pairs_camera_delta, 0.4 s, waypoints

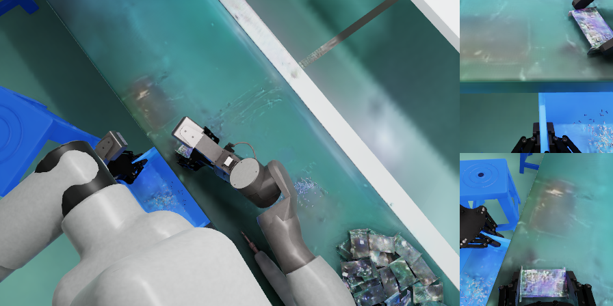R -91 -19 1093, -55 -28 78, 61 -78 15, 63. L -216 16 1166, 61 -26 75, 61 76 -23, 9. Camera 1081, 0 -22 -98

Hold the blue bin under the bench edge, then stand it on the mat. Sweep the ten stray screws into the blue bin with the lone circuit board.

R: position x=-18 y=+25 z=-3 rotation rx=+0.0 ry=+0.2 rz=+0.5 grip=-14 | L: position x=+0 y=+0 z=+0 grip=-9
